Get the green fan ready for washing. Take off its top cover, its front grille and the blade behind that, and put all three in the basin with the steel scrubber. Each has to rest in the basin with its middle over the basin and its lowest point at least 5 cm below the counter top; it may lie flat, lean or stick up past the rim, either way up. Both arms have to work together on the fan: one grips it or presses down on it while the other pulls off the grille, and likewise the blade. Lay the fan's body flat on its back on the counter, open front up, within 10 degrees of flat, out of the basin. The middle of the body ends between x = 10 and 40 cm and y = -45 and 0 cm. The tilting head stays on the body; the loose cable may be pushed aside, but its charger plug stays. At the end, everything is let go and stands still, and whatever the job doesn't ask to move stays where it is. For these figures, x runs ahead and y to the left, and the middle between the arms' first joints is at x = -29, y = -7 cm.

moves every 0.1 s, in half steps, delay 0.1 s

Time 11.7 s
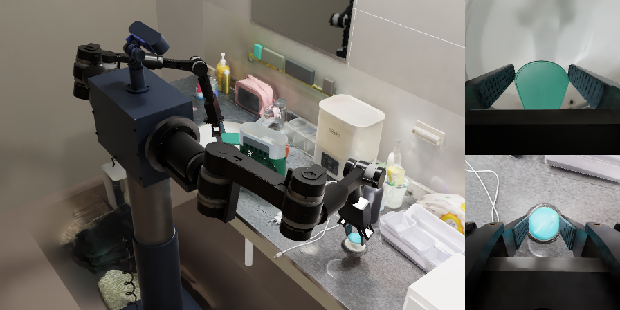C535 R605809573521595522572500431047 L491834749524597498507500600082

L502612501
L503614500500500500504
L501614498
L500604500
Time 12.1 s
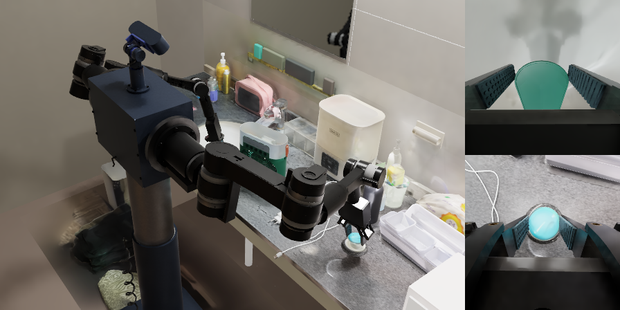C535 R605809573521595522572500431047 L491855750524597499508500600082

L501590498
L501568496
L501550496
L500536497500500500514
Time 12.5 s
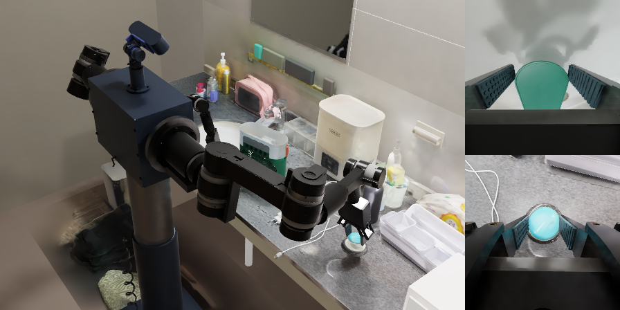C535 R605809573521595522572500431047 L491874751524597498508500600082

L498526499
L501514498
L501506498
hold
